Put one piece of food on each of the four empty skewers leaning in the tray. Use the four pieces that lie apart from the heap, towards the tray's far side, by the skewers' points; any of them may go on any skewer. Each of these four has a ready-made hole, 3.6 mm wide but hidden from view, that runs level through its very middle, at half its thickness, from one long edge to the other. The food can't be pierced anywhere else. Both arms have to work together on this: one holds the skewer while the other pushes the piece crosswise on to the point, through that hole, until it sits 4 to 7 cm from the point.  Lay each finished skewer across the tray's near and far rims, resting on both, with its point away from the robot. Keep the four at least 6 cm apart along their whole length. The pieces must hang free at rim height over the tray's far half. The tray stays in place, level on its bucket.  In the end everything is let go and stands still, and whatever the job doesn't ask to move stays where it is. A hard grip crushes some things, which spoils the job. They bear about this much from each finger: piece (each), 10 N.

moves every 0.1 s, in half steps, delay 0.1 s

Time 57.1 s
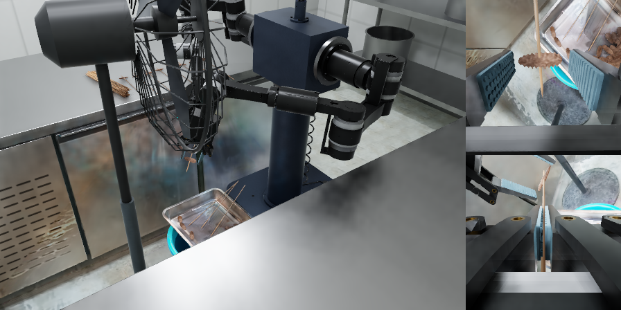C534 R470696568505561421434561543001 L464707546470593522594533491053

L502496511508502498500
L502496511507502500500
L502498511507502500500
L502498508507502500500
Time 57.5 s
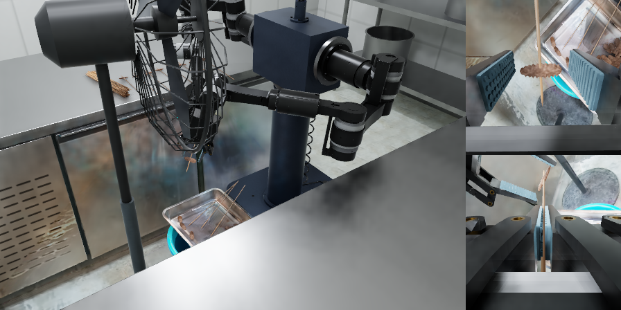C534 R470696568505561421434561543001 L465706549471591528594533492053

L502498508507502500500
L500498507507500500500
L501498506506500499500
L501498506
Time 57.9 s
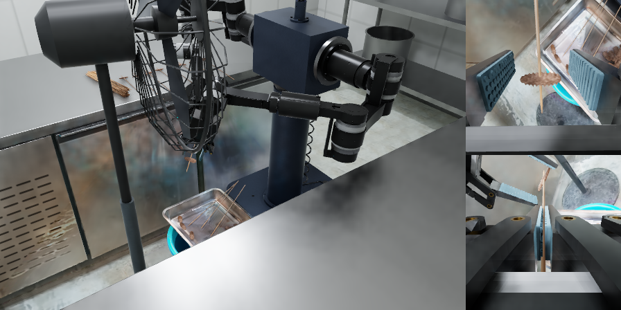C534 R470696568505561421434561543001 L465705551471590533594533493053

L501498506503502499500
L501498506504502501500
hold
L501500503503500499500
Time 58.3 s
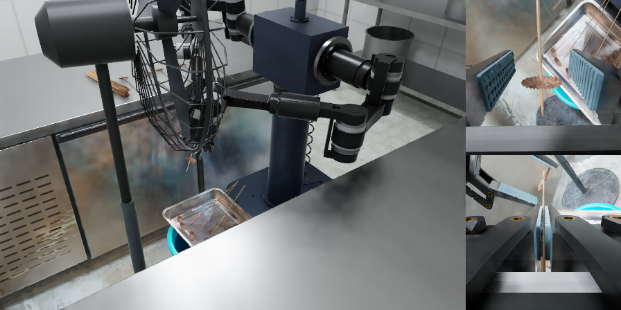C534 R470696568505561421434561543001 L465705551471589536594533493053

L501500506506500499500
L501498506
L501498503503502499500
L499498504
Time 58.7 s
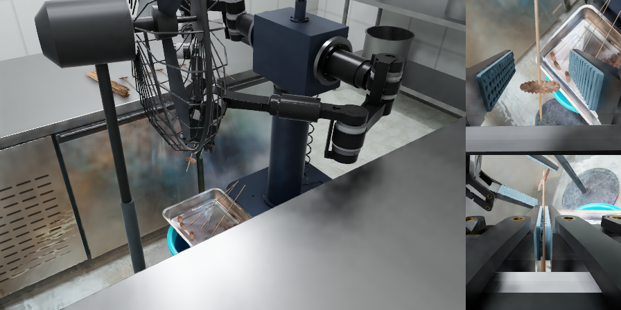C534 R470696568505561421434561543001 L466705553472588538594533494053

L501498506504500501500
L501500506
L501500503503502499500
L501498503503502499500
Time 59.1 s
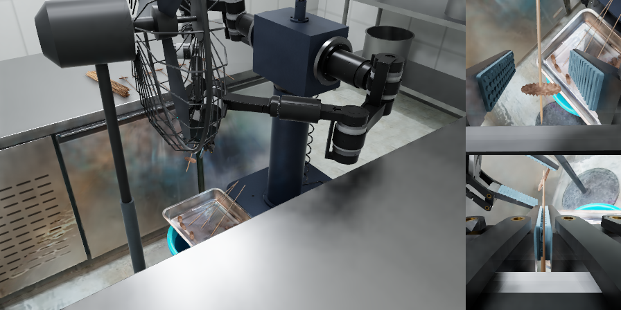C534 R470696568505561421434561543001 L465704553472587541594533494053

hold
hold
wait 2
L499500502500500500493
L500500500500500500493
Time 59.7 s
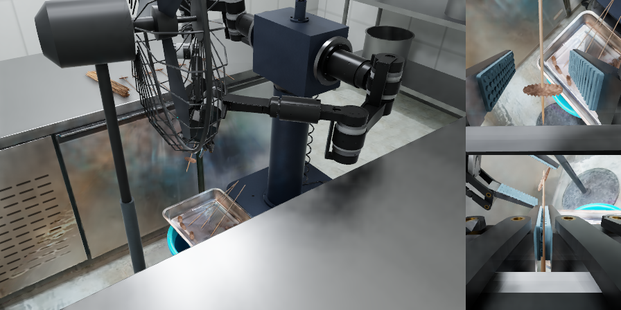C534 R470696568505561421434561543001 L465704554472587542594533494052

L500500500500500500486
L500500500500500500486
L500500500500500500486
L500500500500500500486
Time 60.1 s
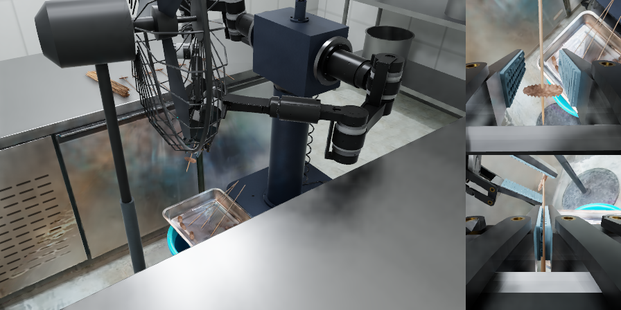C534 R470696568505561421434561543001 L465704554472587542594533494030

L500500500500500500486
L500500500500500500486
L500500500500500500491
L500500500500500500493
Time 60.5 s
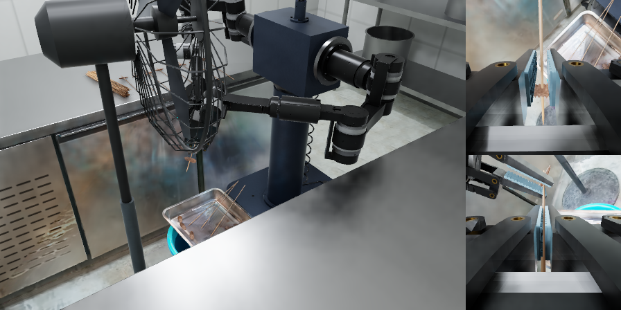C534 R470696568505561421434561543001 L465704554472587542594533494008

L500500500500500500495
hold
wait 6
R500500500500500500528
R500500500500500500528
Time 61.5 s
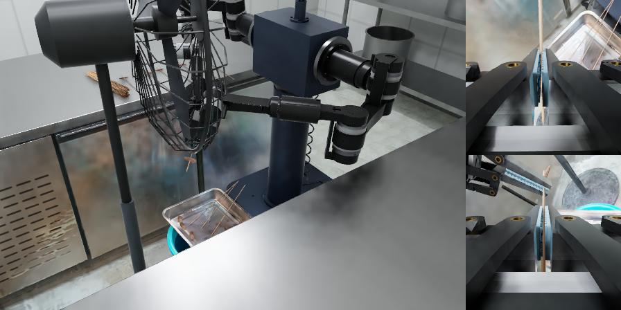C534 R470696568505561421434561543001 L465704554472587542594533494001

R500500500500500500522
R500500500500500500505
hold
hold
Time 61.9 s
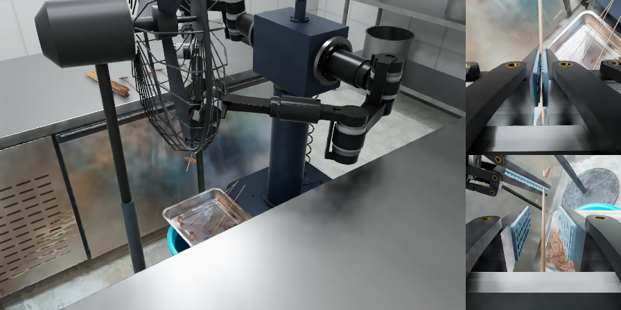C534 R470696568505561421434561543028 L465704554472587542594533494001

hold
L509510501
L517518500
L517520497
L517520497
L517522497
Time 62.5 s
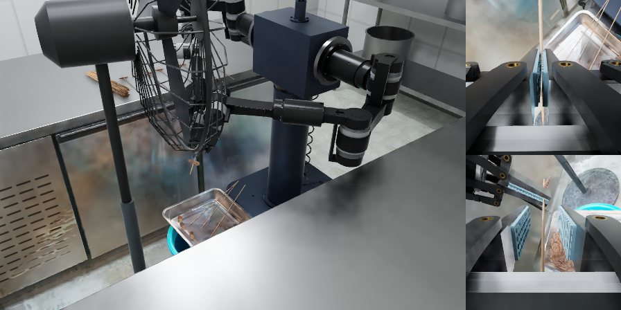C534 R470696568505561421434561543028 L469708554473587542594533493001

L517520497
L516520494497502498499
L513522492494504494499
L511520495494504494499
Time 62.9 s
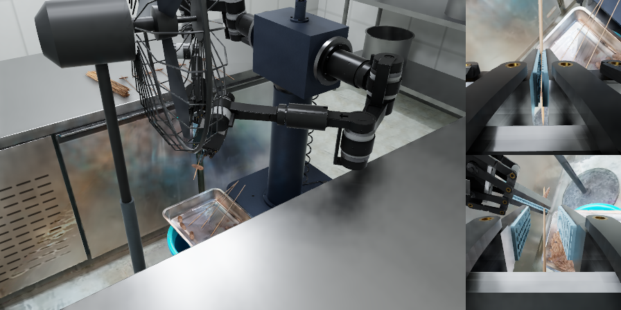C534 R470696568505561421434561543028 L472712553474587541594532492001

L510522492492504494499
L511524488488506492499
L510522490488506492499
L507522490488508492499
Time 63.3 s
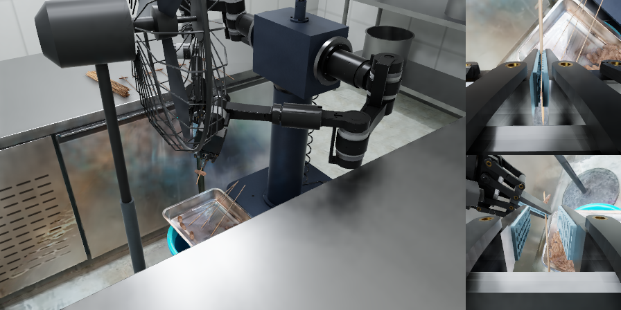C534 R470696568505561421434561543028 L474717551480591535596526487001

L506522487488510489499
L506522487488508489499
L507522490488508489499
L506522487488510489499
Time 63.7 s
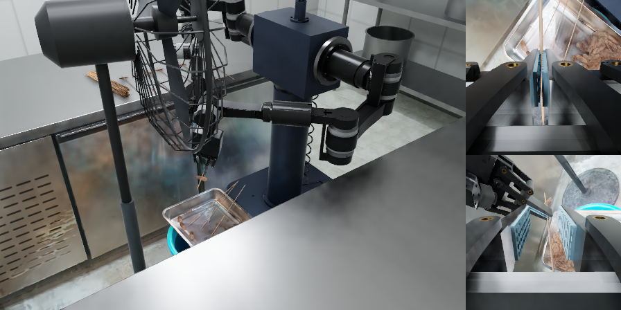C534 R470696568505561421434561543028 L476722547489595528596517479001

L505522489488510492499
L508522488490508493499
L508522488491508492499
L506522487491508492499
